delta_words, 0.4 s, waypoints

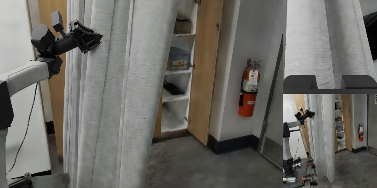R -134 167 937, 91 -40 13, 28 36 -89, 8. Camera 708, 0 38 92, 100 0 0

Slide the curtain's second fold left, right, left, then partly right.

R left 11 up 11 away 29 tipnear 1 ccw 6 tipright 4 close 8
